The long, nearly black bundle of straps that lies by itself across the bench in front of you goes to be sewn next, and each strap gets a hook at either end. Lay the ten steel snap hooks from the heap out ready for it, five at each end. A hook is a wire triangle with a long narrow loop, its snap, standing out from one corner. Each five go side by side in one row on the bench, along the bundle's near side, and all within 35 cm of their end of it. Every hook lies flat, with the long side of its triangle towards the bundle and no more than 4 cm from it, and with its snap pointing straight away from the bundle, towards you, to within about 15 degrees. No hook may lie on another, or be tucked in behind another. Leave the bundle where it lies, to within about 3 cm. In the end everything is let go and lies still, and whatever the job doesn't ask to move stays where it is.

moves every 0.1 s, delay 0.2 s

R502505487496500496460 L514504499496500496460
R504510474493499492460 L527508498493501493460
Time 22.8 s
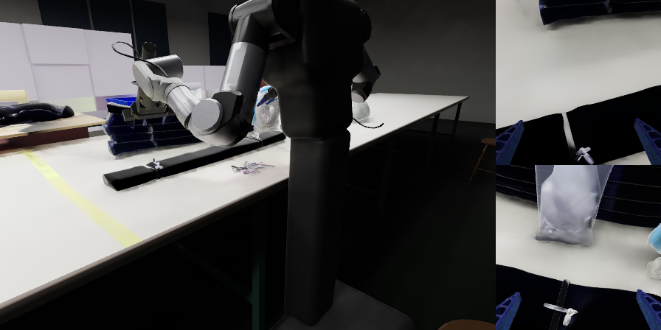C518 R517541615428556540549500587104e620515555 L409546500460559570586496551103e480530415

R505514456490498488460 L545511500489502490460
R507519444486498485460 L556516499485502486460
R505519439486497484463 L561515502484504486463
R504519439486497483479 L561514502485503487478
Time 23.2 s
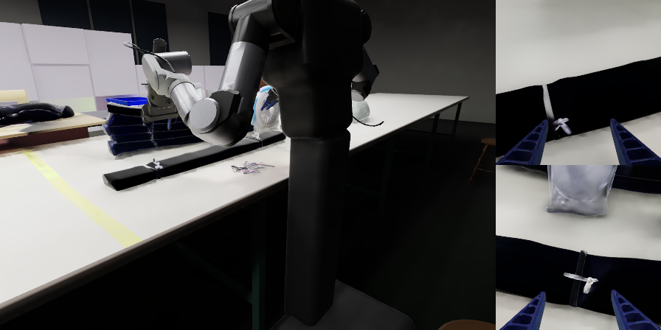C518 R519547602436571531549506587052e618513557 L423551499470573561585491552052e478530415

R502519438486497483493 L562514503485503487492e478492510
R502518438486497484500 L562514505486503486500e471487510
R500518436486497485500e466498519 L560515503485503487500
R500519437486498485500e464497518 L561515504485503487500
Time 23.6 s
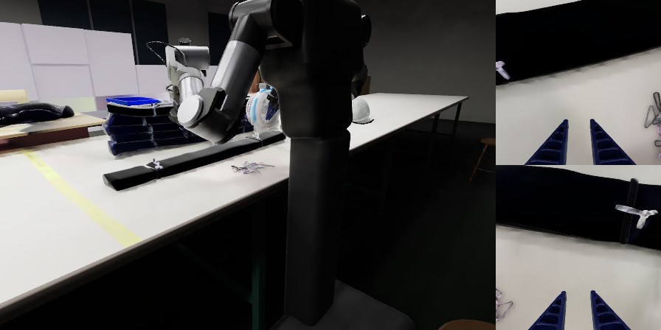C518 R522555576456589512550513586023e609513565 L448557499489589543583485553022e471528421

R502518446488498485500 L554514504487503489500e469481522
R500515451489498487500 L547513504488503490500
R499510465492498492500e476499506 L533509503492502493500
R499507477495499495500e486491510 L523505503495502495500e490493514
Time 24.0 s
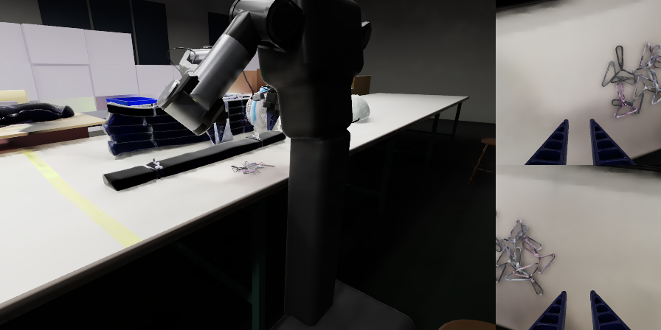C518 R522563552476597493552519583023e595514570 L472563500507597525581480555022e459522428

R501504492499500497500 L511503501497501498500e491492506
R500501497
hold
hold
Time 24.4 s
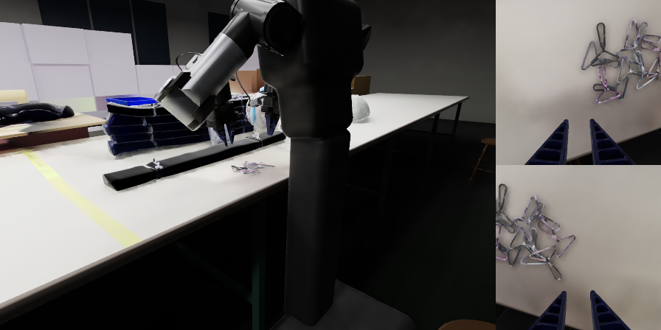C518 R522565543482597486553521582023e589514571 L481565501513597518581479555022e456520434

hold
L508510505496496502500
L516521511492492504500
L526528515489490505500e502502543
L526532516488488506500e504499549
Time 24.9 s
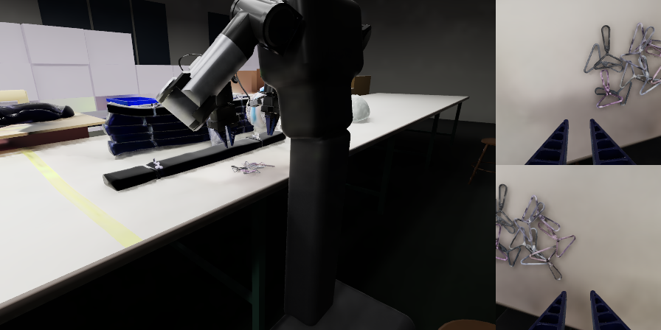C518 R521565543482597486553521582023e589514571 L482568503510598515578483560022e457521438

L521525513491492505500
L514517509494495504500
L506508504497498502500e500496514
L503503501e496494506
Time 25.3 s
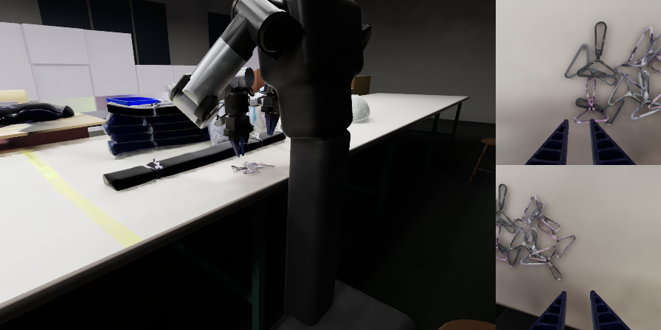C518 R521565543482597486553521582023e589514571 L491579509501600502569498572022e459522453

hold
hold
hold
hold
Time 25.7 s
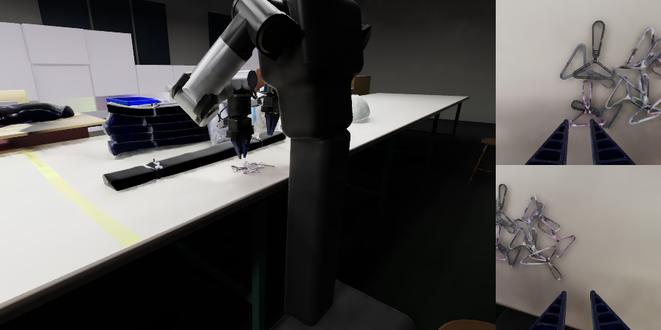C518 R521565543482597486553521582023e589514571 L492580509500600500568500573022e460521456

L504510503
L508521505
L507527502
L504527499e495495502
L502520498e491490504
L497513499
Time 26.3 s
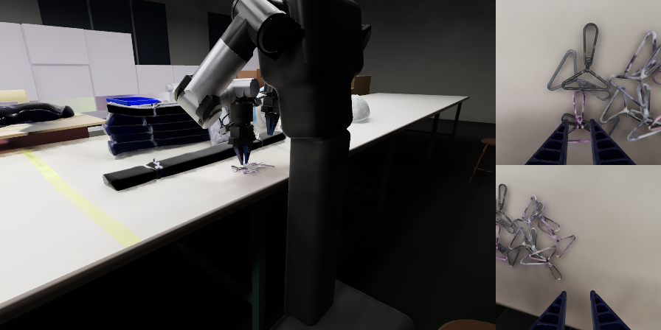C518 R521565543482597486553521582023e589514571 L494589511500600501568499573022e461522456

L499508500
L500505500
L501502499e495495503
L502501499e495494503
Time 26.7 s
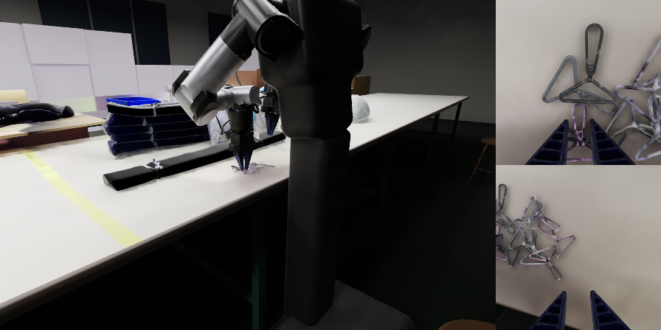C518 R521565543482597486553521582023e589514571 L494594511500600500568500573022e459520457

hold
hold
hold
L500500500500501500478
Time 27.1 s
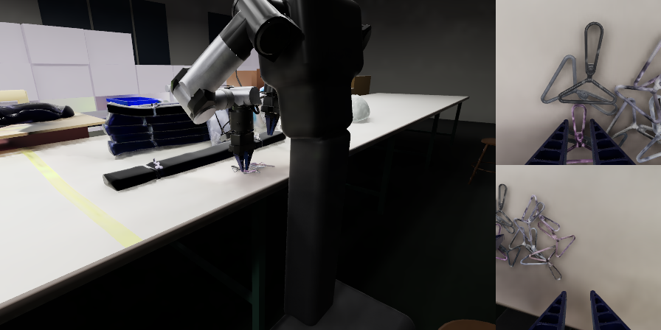C518 R521565543482597486553521582023e589514571 L494594511500600500568500573022e458519458

L500500500500501500478
L500500500500500500490
L500500500500500500490
L500494500500500500490e494493504
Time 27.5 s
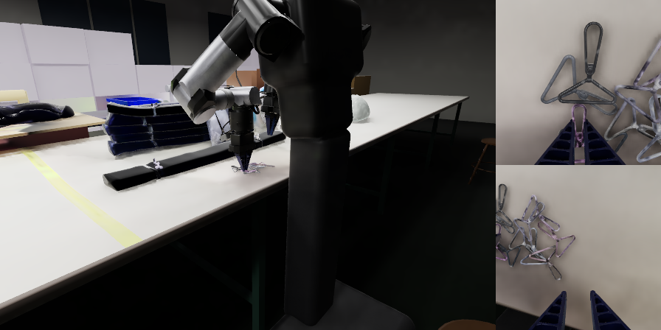C518 R521565543482597486553521582023e589514571 L494594511500600500569500573010e458519458

L500488500e491489506
L497476501
L496468499
L490469498
L486475496e481476498
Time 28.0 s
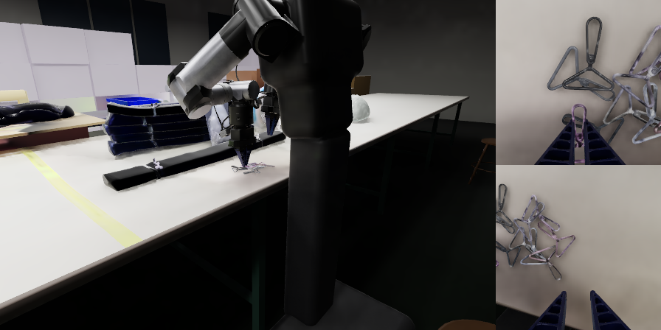C518 R521565543482597486553521582023e589514571 L494587510500600500569500573010e455515460

L490487497e485481500
L496496501
hold
hold
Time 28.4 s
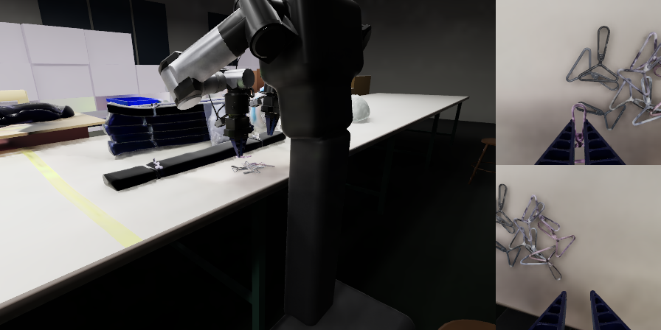C518 R521565543482597486553521582023e589514571 L490579509500600500569500573010e449508459

hold
R495502498500500499500 L491500494500488500490
R491504495500501498500 L482500488500477500490
R485506492501503498500e478494506 L471501479499464500490
R482508490502504497500e473491508 L465501475499454500490e488491458
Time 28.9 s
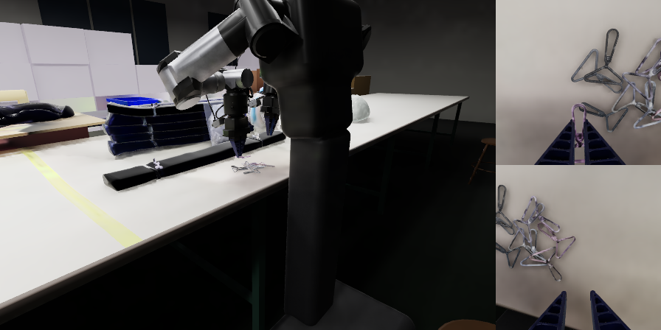C518 R520566543483598487553520582023e586514572 L488579507500600500560500580010e448508456

R481509491502503497500 L462502473499451500490e489488455
R480509489501503497500 L461501474499452500490
R480508489501504496500e469494500 L461502474499452500490
R480508489502504497500e469489502 L460502475499452500490
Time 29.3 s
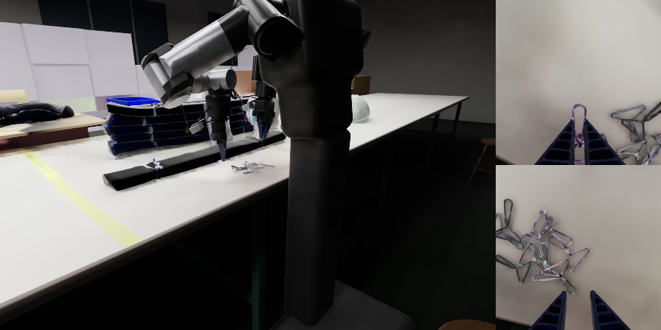C518 R513569539487599490559516579023e576513573 L473580497500600499497501600010e444505440

R480508491502504497500 L460502475498451500490
R480509489502504497500 L458502475498451501490
R480509490502504497500 L458502475498451501490
R481509489501503497500e471488497 L457502475498451501490
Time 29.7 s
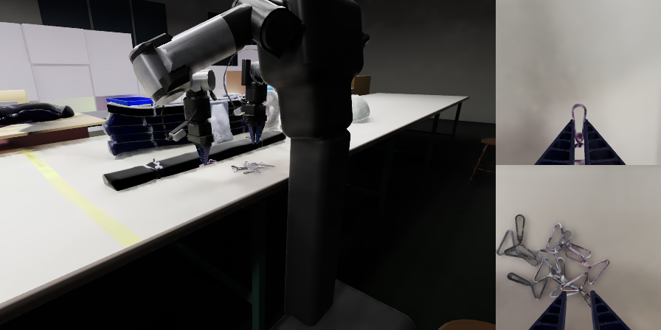C518 R505573535491599493565512575023e564511571 L456580487501600497431503572010e444501424

R481509490502504497500e470484498 L456502476498451502490e509502480
R480508492503504497500 L456502476498452502490e509505485
R480508489502504497500 L457502477498451502490
R480509490502504497500 L455502477498451502490
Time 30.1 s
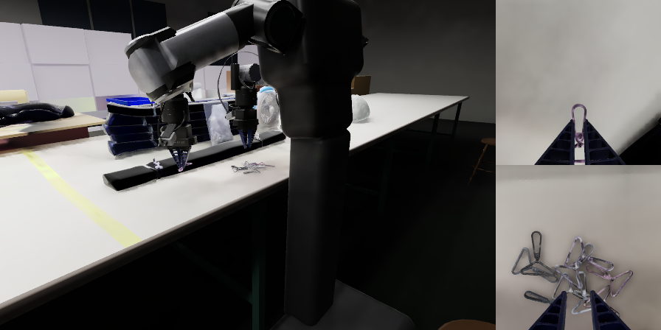C518 R497576531495600496570507572023e552508568 L438581478502600496400502508010e446499415

R483508491502504497500e476490489 L459501479498457502490
R484507493502504498500e478487491 L464502482498461501490
R488504496 L475502487498472501490
R493503495501501499500 L482501492499482501490
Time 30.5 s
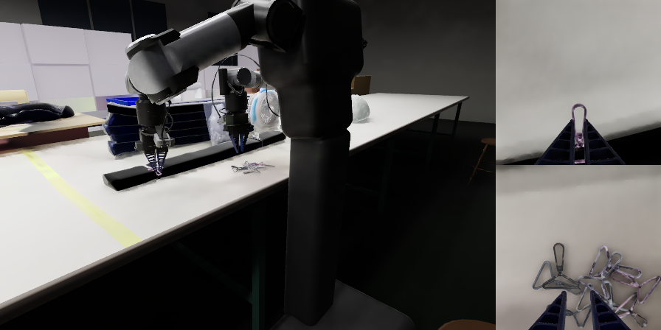C518 R489580527499600499574502567023e542507563 L421581470502600494417499444010e448500413

R497502497 L492500497500492500490
R499501499e497495500 L497500499
Re498495502
hold
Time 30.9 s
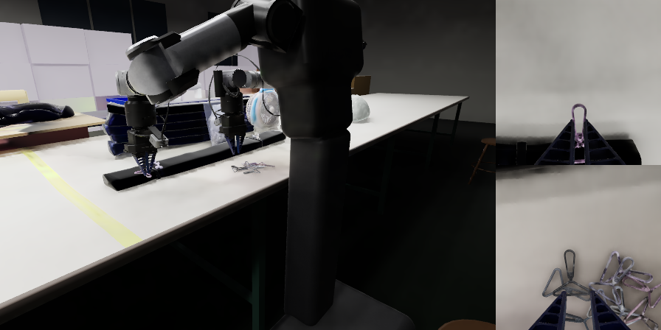C518 R486581526500600500575500566023e538505560 L415581467503600494432497427010e448500413

hold
hold
R495510498 L491506490
R491521496 L482511479
R495527495 L484521479
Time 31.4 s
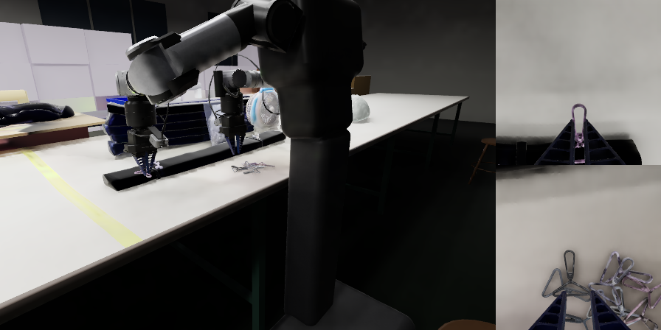C518 R486581526499600500575500566023e538504560 L414582467503600494432498427010e448501414

R500527498 L489527486499500500490
R501521499 L497524494
R501514499 L499517498
R501508499 L499510500
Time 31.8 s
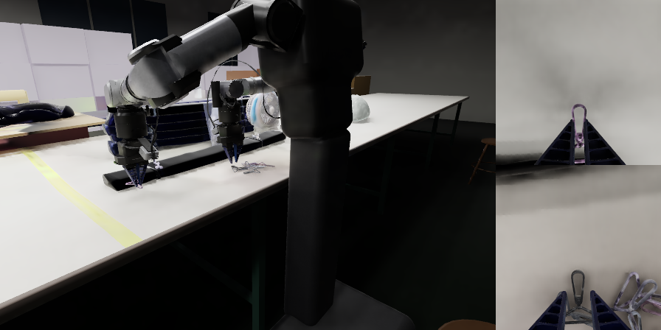C518 R484591525499600500575500566023e537507557 L409590460503600494431498427010e449502414

R501505499 L500506499
R500503498e497496501 L499503499
R500501498e497495501 L500502500
hold
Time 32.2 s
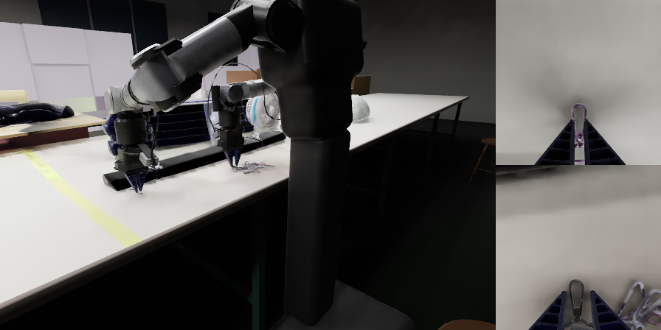C518 R484594525500600500575500566023e537508556 L409594460503600494432497427010e449504415

hold
hold
hold
R500500500500500500477 L500500500500500500514
R500501500500500500477 L500499500500500500512
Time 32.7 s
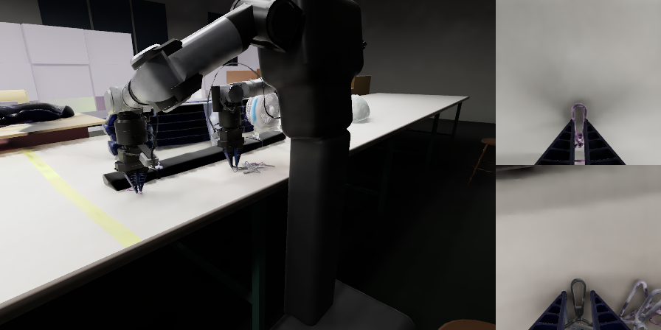C518 R484594525500600500575500566023e536507556 L409594460503600494431497427010e449504415

R500500500500500500490 L500499500500500500509
R500500500499500500490 L500498500
R500494500499500500490 L500494500501500501500
R500488500 L500489500
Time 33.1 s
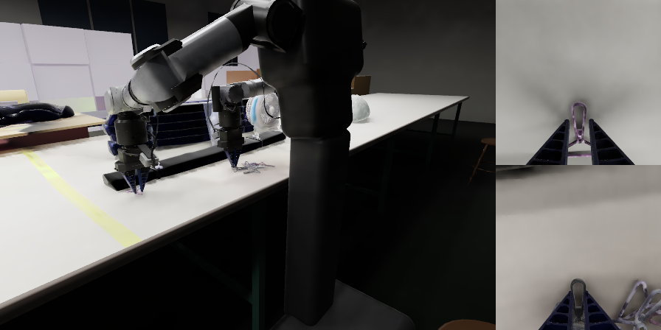C518 R484594525500600500575500566011e536507556 L409594460503600494431497427021e449504414

R500476501 L501479500503500501500
R501467502e498483513 L503470502504500502500
R503469507e501482516 L507472506503500502500
R506475513 L512477512503500501500
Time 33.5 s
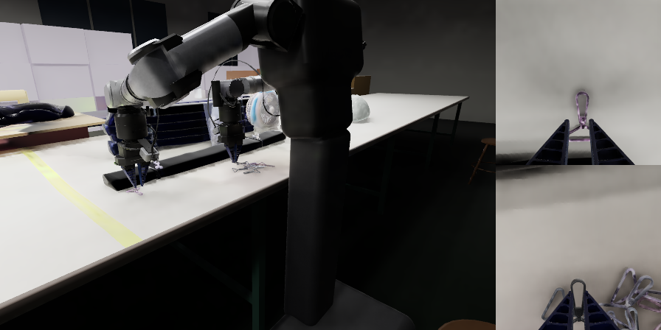C518 R485588525500600499575500566011e537505559 L409588461501600497432499427021e449502412

R505487509 L509488507
R500495501 L503496501
R500499498 L501500498
hold
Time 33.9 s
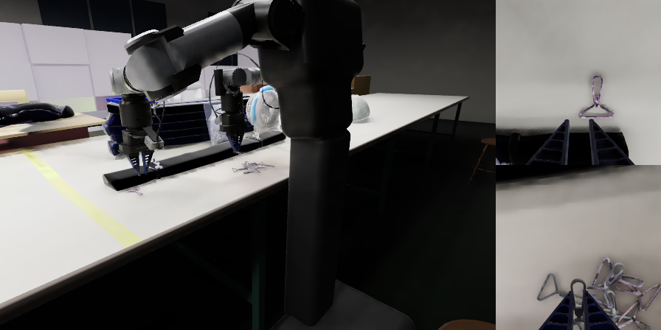C518 R486580529500600500575500566011e538500564 L412580465500600501432500427021e449498408

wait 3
R510500510500511500490 L510500505499508500500
R520500521500522500490 L519500512499516500500
R533502537501535499490 L532500523500526500500
R540502543500544500490 L541500529501532500500
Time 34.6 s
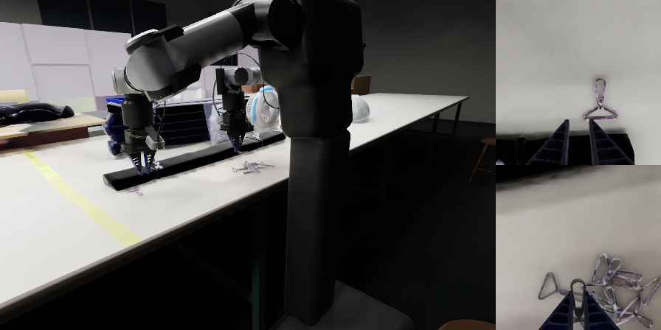C518 R489579531499600499582501557011e542500567 L415580465500600500427500432021e449498408

R544503547500546500490 L546500532501534499500
R543502546500546500490 L545500531500534500500
R541502546500546500490 L544500532500534500500e499516519
R541502548500547500490 L545500531500534500500e500517523
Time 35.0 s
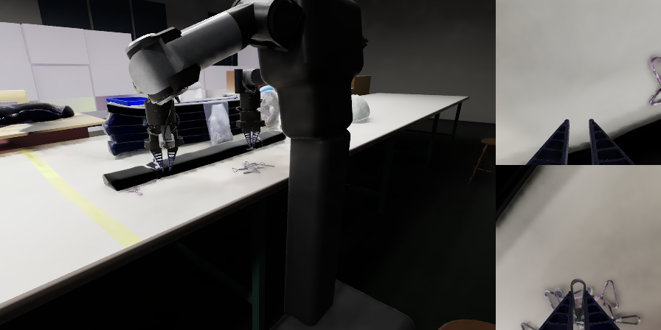C518 R505580549500600500600500496011e563501577 L431580476500600500404500471021e449500411

R541502549500547500490e559497503 L545500532501533500500
R541502549500547500490e556495498 L545500531501534499500
R541502549500547500490 L544499531500534499500
R541502550500547500490 L543499531500534500500
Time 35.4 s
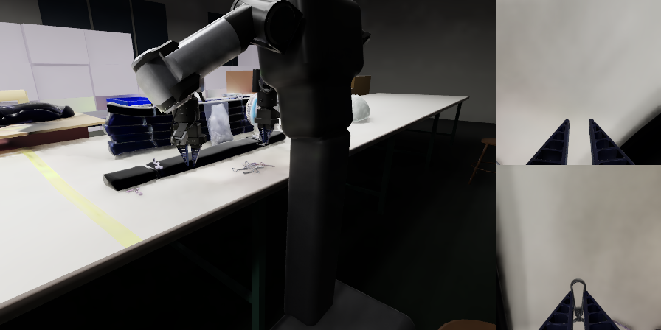C518 R522580569500600500573500432011e587499581 L449581488500600500402500520021e448506421

R540503551500547500490 L544499532501534500500
R540503553500548500490 L544500531501534500500
R540502553500548500490 L544500530500533500500
R540502554500548499490e520497492 L543500530500533501500e501498549
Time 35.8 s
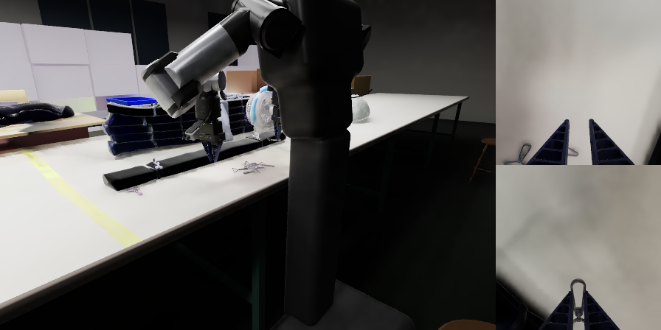C518 R538581589499600500512500401011e604494579 L467580500500600500424500565021e448511436

R536502549501542499490e512502493 L538500527500530501500e501493546
R531502542500537500490 L533500524500527500500
R522502531500527500490 L524500517500519500500
R516501522501518499490 L516500512500512500500
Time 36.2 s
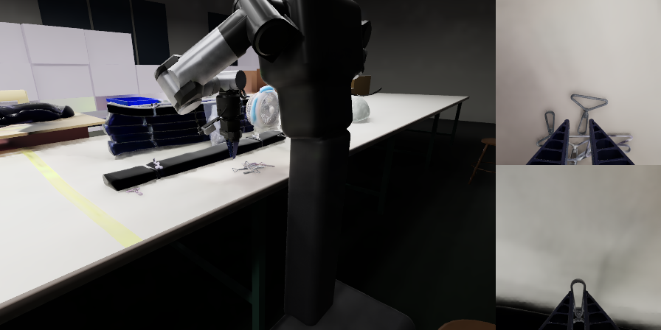C518 R552581609499600500449500414011e611492577 L485580511500600500460500592021e450511453

R508500510500509499490 L507501506500506500500e499493512
R503500504 L502501502e497493506
L498500500
hold
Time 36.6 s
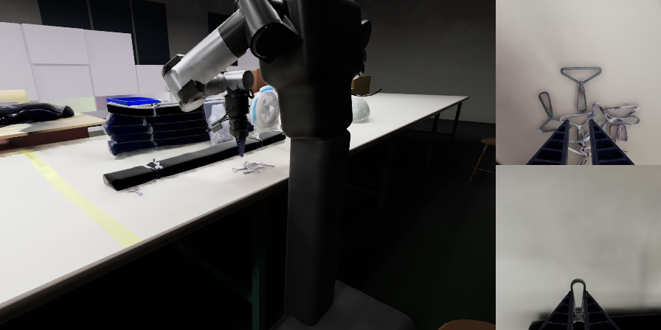C518 R558582616500600500431500428011e612492577 L491580515500600500475500597021e451510461

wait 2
R504509506 L503511503
R508518512 L506522505
R507525509 L507527502
R503525504 L503527499
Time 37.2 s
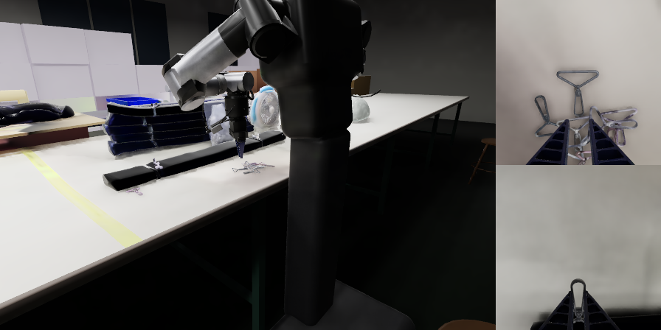C518 R558584618500600500431500427011e611493577 L491583517500600501475499597021e452510461

R501520500 L501521498
R501513501 L502514498
R501507501 L502508500
R501504501 L502506500
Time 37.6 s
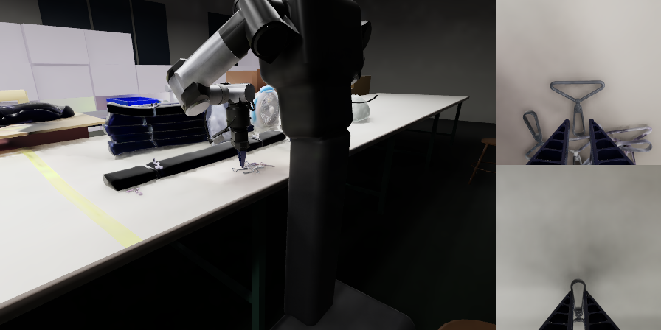C518 R559593619500600500431500428011e608498576 L491592517500600500475500597021e454513461

R501502501 L501503500
L502501499
L502501499
hold
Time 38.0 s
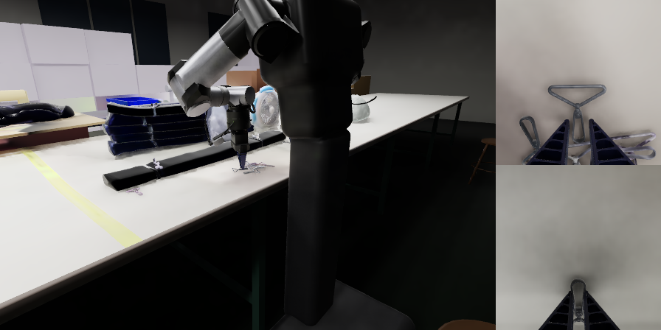C518 R560594620500600500431500428011e608499576 L492594517500600500475500597021e455514461

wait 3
R500500500500499500514 L501500500500500500479
R500500500500499500512 L501500501500500500479
R500500500500500500510 L500500500500500500491
R500499500 L499500500500500500492
R500494500 L499494500500500500492
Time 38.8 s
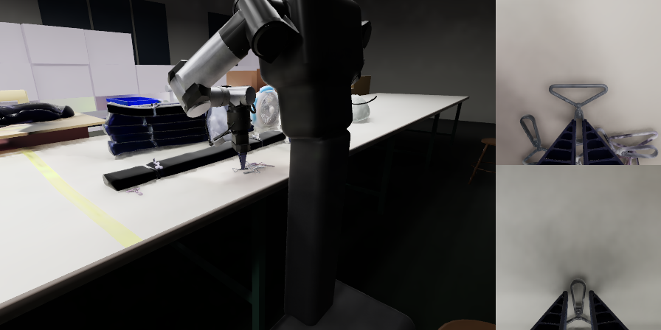C518 R560594620500600500431500427021e608499576 L492594517500600500475500597008e455514461

R500489500 L499488500500500500492
R499478499 L497475500
R498470497 L495466500
R492471493 L489468499
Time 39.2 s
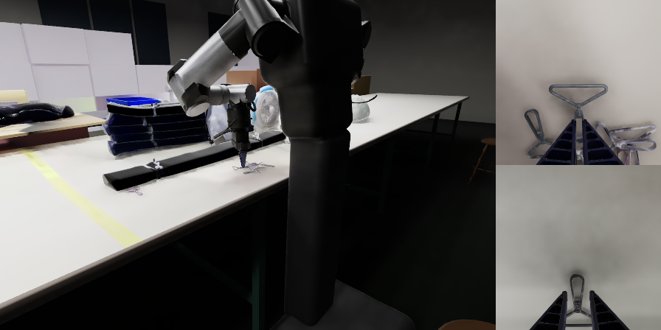C518 R559591619500600500431500427022e609497576 L492591516500600500475500597008e454513461

R488477488 L485475496
R492488491 L489486496
R498495498 L496495500e495492501
Le497494503
